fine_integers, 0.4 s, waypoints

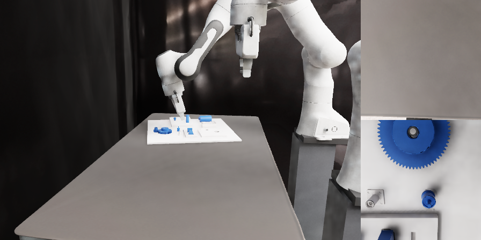R 565 -231 76, -27 -6 -96, 24 -97 0, 28. L 331 255 315, 1 -2 -100, 3 -100 2, 78. Camera 381 1052 374, 14 -96 -23, -99 -15 0
56453,-23124,7625,30587,3762,-4292,2839,33101,25528,31499,31253,442,171,7800

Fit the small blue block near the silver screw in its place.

57285,-24005,7678,30482,3724,-4863,2881,33101,25527,31498,31253,442,171,7800
